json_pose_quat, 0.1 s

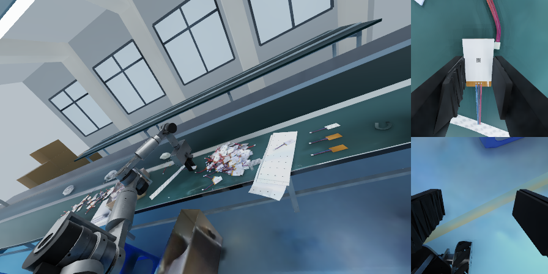R 495 -391 -381, 27 2 -96, 2 -100 -2, 72. L 753 661 41, 2 0 -100, -96 -29 -2, 27. Base. Head 41 34. Camera 359 15 517, 63 65 -42, 49 -76 -43
{"right": {"position": [0.495, -0.391, -0.381], "rotation": [0.010, -0.990, -0.011, -0.138], "gripper": 0.072}, "left": {"position": [0.753, 0.661, 0.041], "rotation": [0.008, -0.802, 0.598, -0.007], "gripper": 0.027}, "base": [0.000, 0.000, 0.000], "head": [0.721, 0.601]}

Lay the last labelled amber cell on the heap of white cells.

{"right": {"rotation": [0.010, -0.990, -0.011, -0.137]}, "left": {"position": [0.801, 0.607, 0.043], "rotation": [0.019, -0.835, 0.550, -0.010], "gripper": 0.024}, "head": [0.720, 0.600]}
